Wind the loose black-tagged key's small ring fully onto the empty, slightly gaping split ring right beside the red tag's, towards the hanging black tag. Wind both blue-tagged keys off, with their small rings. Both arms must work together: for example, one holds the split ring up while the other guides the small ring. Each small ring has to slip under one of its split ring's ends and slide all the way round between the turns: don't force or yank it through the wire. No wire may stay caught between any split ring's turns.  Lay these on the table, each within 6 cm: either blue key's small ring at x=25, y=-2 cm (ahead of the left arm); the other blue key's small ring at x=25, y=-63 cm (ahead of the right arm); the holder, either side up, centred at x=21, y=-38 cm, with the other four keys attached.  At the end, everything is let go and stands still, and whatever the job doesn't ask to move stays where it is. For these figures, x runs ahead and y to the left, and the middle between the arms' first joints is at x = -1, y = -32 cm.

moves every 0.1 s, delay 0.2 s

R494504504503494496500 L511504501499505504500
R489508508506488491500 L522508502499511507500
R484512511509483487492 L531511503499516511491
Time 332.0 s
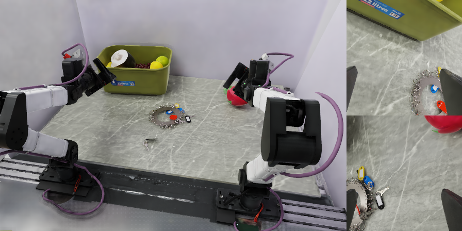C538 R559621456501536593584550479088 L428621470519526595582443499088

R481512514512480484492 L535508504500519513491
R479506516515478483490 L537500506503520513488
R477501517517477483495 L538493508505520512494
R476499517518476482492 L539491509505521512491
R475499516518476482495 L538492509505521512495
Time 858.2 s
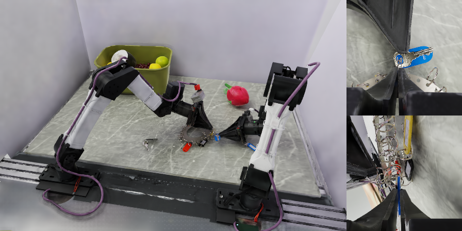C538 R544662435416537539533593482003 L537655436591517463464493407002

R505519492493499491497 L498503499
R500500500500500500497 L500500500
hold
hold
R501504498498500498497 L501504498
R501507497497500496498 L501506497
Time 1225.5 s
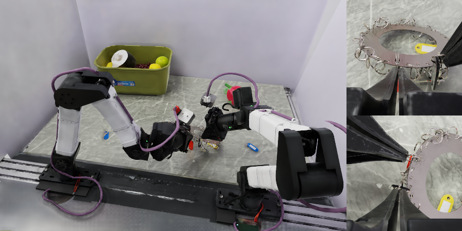C538 R521644412422551538542497591002 L516648417561517577578501438002

R495501500499498502498
R497499500
R499497500
hold
hold
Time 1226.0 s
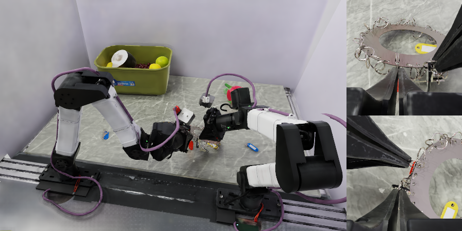C538 R520645412420549535540500592002 L516648417561517577578501438002

hold
hold
hold
hold
hold
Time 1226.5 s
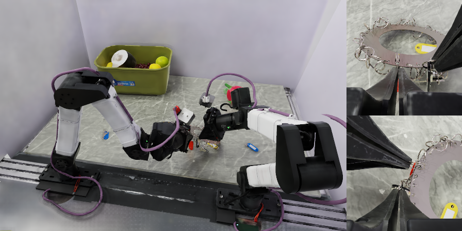C538 R519645412420549535540500592002 L516648417561517577578501438002

R500500500500505500498 L500500500501505499500
R498501499500508500498 L500500501500509499500
R497501499500514500498 L499500501500514499500
R496503502499519499498 L497501501501518501500
R497503507499523499498 L496497504501520500500
R498503511499526499498 L498490503501522498500
R499503515500528499498 L501484500501524496500
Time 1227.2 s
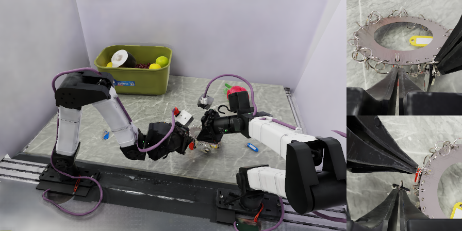C538 R517644410422548540546500589002 L515651416569520569571501429002

R500502518501530499498 L503481498501525495500
R502501521501529499498 L503482496502524495500
R503500523502528500498 L502484495502522495500
R505499524503524500498 L502484494502518495500
R504499523503520500498 L502484494502516495500
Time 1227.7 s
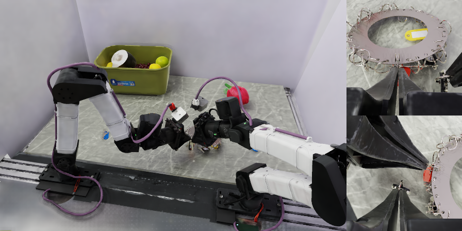C538 R513645410433550555564501577002 L514652419583522552553499415002

R505499520504515500498 L501483495503511495500
R504497519505512501498 L500482497503508495500
R503495516505508501498 L499483498503505495500
R502495513505506501498 L498483500503503495500
R501495510504505501498 L497483501503502495500
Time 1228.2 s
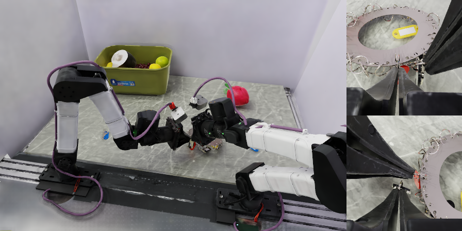C538 R514647414443552564575502566002 L515652417589522540542498409002

R502496510504505501498 L498484502503501496500
R502496509504505501498 L500488501502501497500
R502496509504505501498 L500495501
R502497508504504500498
R501498505503503500498 L500502500
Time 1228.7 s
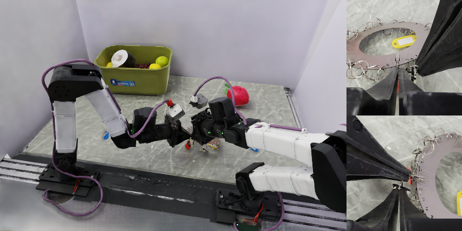C538 R514646415443550565576501565002 L515648417591518539540499408002

R500498503 L500502499
L500502499
L500502499
L500502499
R500501498 L500502499
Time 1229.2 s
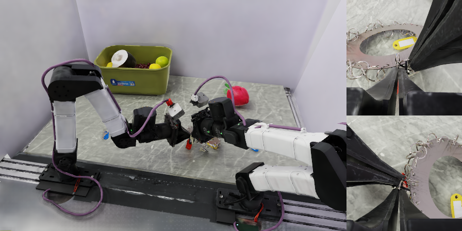C538 R514645417446548569579500562002 L514648418591517539539499408002

R500502498 L500502499
R500502498 L500502500
R500502499 L500502500
L500502500
L500502499
L500502499
R501500499 L500502500
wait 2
R502501500 L500502499
R502501501 L500502499
L500502499
L500501499
R500498501 L501501499
R500498502
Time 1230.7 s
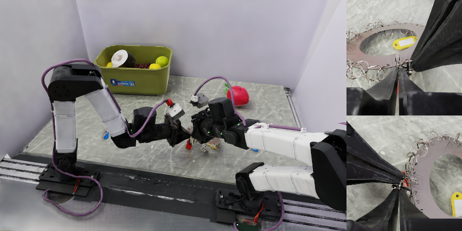C538 R514646417446549568578500562002 L514648418591517539539499408002

R500498502
R500497502
R499497502
R499497501
R499497501
